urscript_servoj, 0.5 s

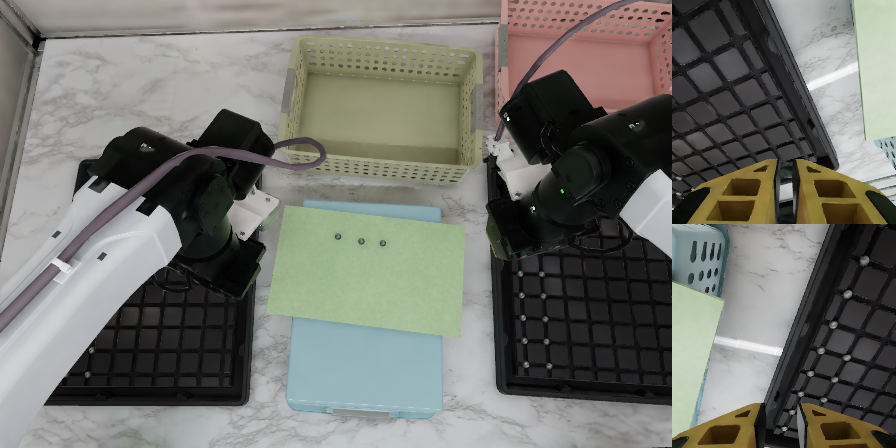R joints 23 101 87 -76 -1 6, 303 -184 138, 0 1 -100, 25 -97 -1, 18. L joints -26 102 86 -80 -1 0, 268 170 131, -9 5 -99, -46 -89 0, 7. Camera 145 32 694, 32 0 -95, -3 -100 -1
servoj([0.3930, 1.7677, 1.5268, -1.3253, -0.0095, 0.1079]) # right
rq_move(206) # right
servoj([-0.4560, 1.7767, 1.5063, -1.4020, -0.0138, -0.0053]) # left
rq_move(236) # left

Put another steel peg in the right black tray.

servoj([0.5404, 1.9109, 1.7522, -1.4255, -0.0078, 0.0910]) # right
servoj([-0.1715, 1.5917, 1.3049, -1.2809, -0.0134, 0.1419]) # left
rq_move(249) # left
